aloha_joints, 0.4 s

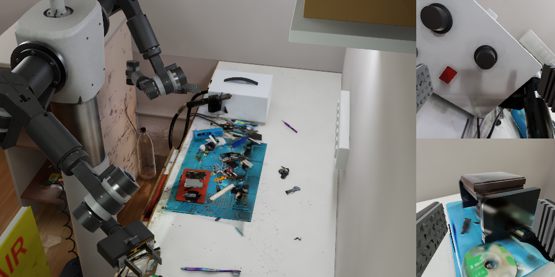R joints -27 64 -41 -109 -8 130 141, 421 -540 151, 80 -60 -6, -60 -80 1, 62. L joints -123 -113 -38 -110 -66 120 70, 323 476 99, 100 0 1, -1 -77 64, 80. Camera 785 -1495 1327, -16 79 -59, 98 20 0
[-2.146, -1.964, -0.656, -1.916, -1.154, 2.090, 1.213, 1.00, -0.474, 1.116, -0.719, -1.909, -0.132, 2.277, 2.467, 0.77]

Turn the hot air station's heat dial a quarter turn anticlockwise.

[-2.146, -1.964, -0.656, -1.917, -1.154, 2.090, 1.214, 0.50, -0.474, 1.116, -0.719, -1.909, -0.132, 2.277, 2.467, 0.76]
